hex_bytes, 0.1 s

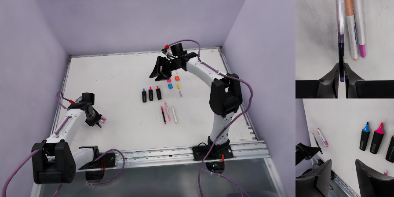R 23 723 538, -74 64 19, 66 74 12, 45. L -305 838 318, -24 94 24, 69 -2 73, 9. Camera 889, -2 87 48, 100 2 0

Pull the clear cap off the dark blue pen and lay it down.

8008008008008008007B77E78757877F37DF80EFFF
